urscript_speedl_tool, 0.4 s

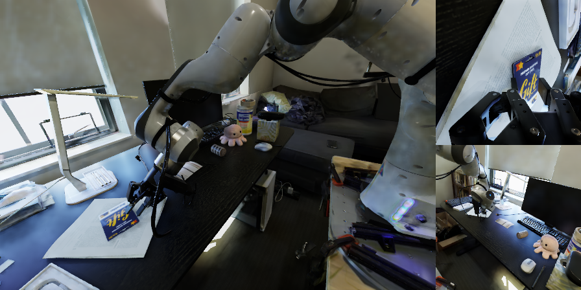R -297 416 387, -62 67 -42, -51 -74 -44, 36. Camera 452, -2 44 90, 100 5 0

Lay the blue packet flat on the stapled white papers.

speedl(in_tool([-0.013, 0.116, -0.161, -0.01, -0.01, 0.00]), a=5)
rq_move(154)
